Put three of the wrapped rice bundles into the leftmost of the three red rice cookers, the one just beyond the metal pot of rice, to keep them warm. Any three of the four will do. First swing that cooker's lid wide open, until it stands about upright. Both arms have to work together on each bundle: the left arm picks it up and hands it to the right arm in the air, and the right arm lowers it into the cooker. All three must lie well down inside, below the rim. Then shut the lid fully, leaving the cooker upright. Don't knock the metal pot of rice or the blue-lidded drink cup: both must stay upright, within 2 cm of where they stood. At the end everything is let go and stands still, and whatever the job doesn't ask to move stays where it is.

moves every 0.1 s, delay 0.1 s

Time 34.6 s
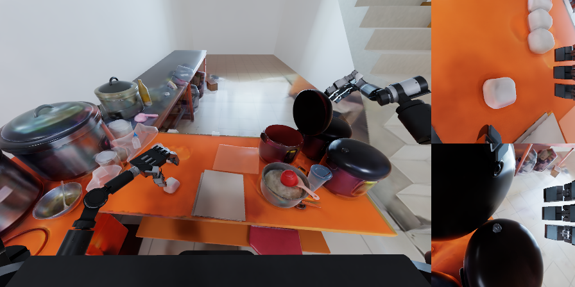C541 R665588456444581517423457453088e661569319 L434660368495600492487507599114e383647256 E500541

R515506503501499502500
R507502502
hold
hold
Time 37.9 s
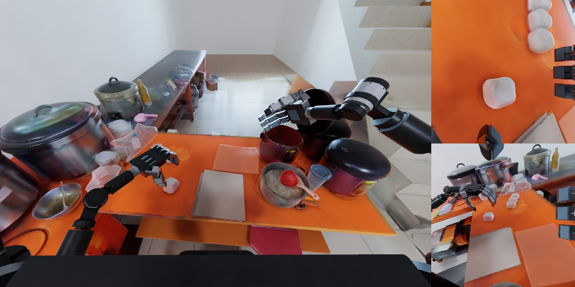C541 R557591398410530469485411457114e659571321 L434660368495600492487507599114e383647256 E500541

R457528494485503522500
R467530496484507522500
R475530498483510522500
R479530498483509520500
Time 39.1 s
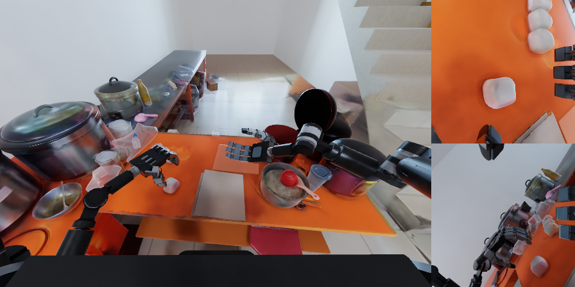C541 R529619396413450504550413503114e643597324 L434660368495600492487507599114e383647256 E500541

hold
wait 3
L500508500
L500515500499500501500
L501525499
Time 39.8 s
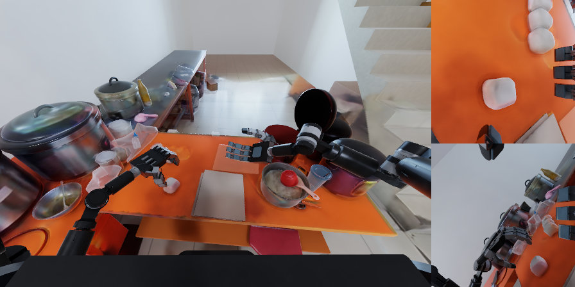C541 R529618396413451504550413503114e643598324 L434662369495600492487507599114e382647255 E500541

L501532499
L501535498
L501535499
L501528499
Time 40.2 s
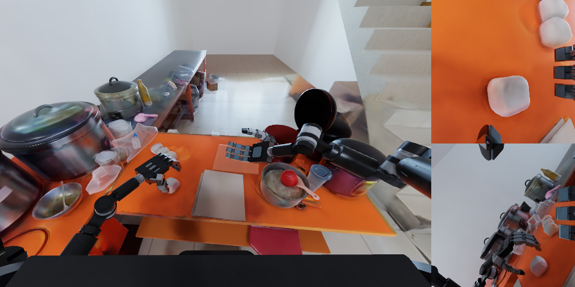C541 R529618396413451504550413503114e643598324 L434676369493599492487507599114e379646253 E500541

L502522498
L502515499
L502509499
L502504503499500500480
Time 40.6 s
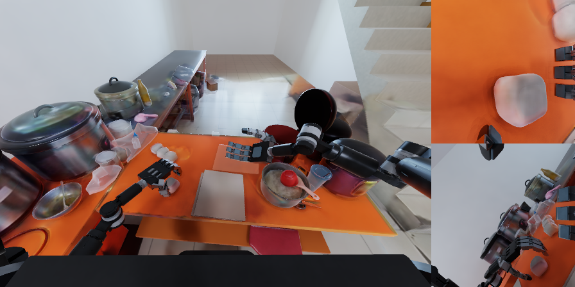C541 R529618396413451504550413503114e643598324 L434685368494599492487508599114e382646252 E500541

L504502506499499500480
L504501507501500500481
L504501507500500500477
L503501504500500500470
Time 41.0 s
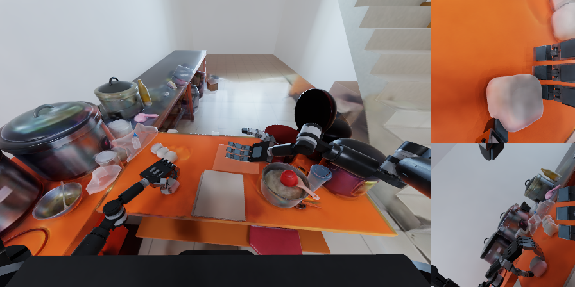C541 R529618396413451504550413503114e643598324 L435685371494599491486508599072e384647254 E500541

L500500502501500500466
hold
hold
hold
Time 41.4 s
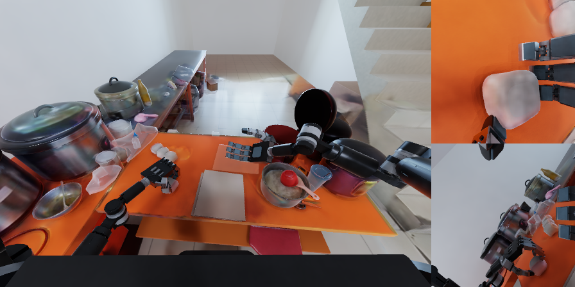C541 R529618396413451504550413503114e643598324 L436685371494599492486508599040e384647255 E500541

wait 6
L500493500
R500500499 L500486500
L500471500
R501500499e498514494 L501458501
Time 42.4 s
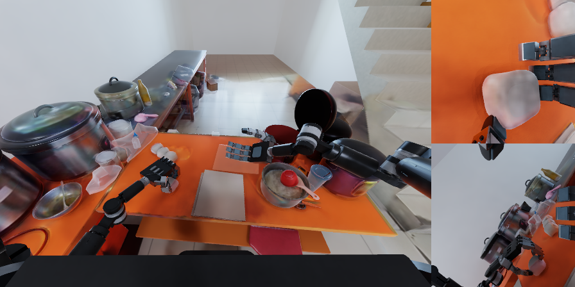C541 R529618396413450504550413503114e643598324 L437681371497599489486510599040e382646256 E500541

Re498517493 L506454506502501498500
R501502500 L514454509501501494500
R501502499 L530455512502501487500
L541457516503501482500
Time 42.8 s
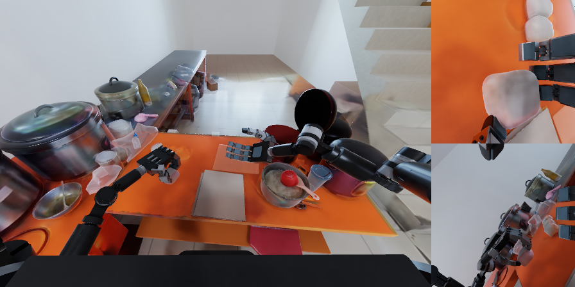C541 R530618395413450504550413503114e642602323 L442661373504600491488509599040e383647261 E500541

Re497513495 L549457517502501478500
Re496515494 L551458519502501477500
L552459519501501476500
L553458518501502475500
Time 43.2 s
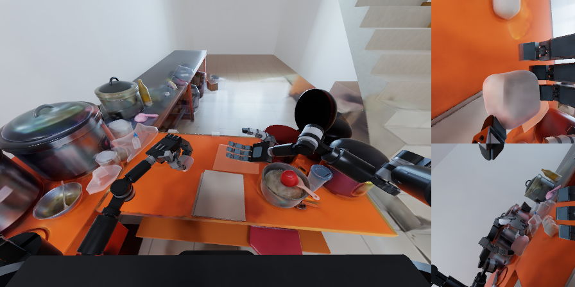C541 R530618395413450504550413503114e641604322 L462643381535594495492508599040e396646268 E500541

L554457518502502475500
Re495514494 L554456518501501474500
Re495515494 L553458516501502475500
L550460516502502477500
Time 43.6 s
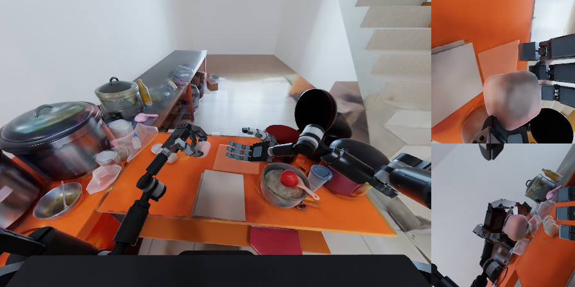C541 R530618395413450504550413503114e641606321 L485626389565576496497507600040e423640274 E500541

L545463514501502479500
L541465513501502480500
L528476509501501486500
Re495512495 L517483505500501491500e506492509
